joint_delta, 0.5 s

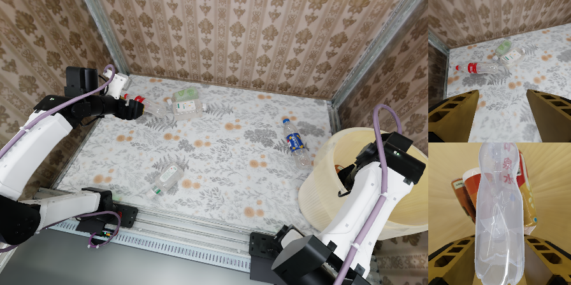R joints -36 64 67 -78 10 20, 154 -444 198, 8 -29 -95, -83 -56 10, 55. L joints -3 63 60 -38 11 10, 328 275 245, 73 -19 -65, -25 -97 0, 76. Camera -92 -100 751, 53 10 -84, 19 -98 0

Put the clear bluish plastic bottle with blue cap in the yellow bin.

R496486477535516508514 L498503504496500501501
